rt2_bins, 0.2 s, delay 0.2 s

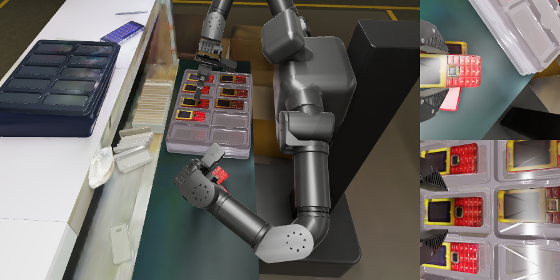R 361 -237 123, 25 -3 -97, 6 100 -2, 61. L 267 206 87, -17 -46 -87, -77 62 -18, 55. Camera 237 817 1032, 4 -65 -76, -100 -6 0

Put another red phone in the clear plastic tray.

0 128 93 129 128 128 128 113 119 89 137 143 124 91 166
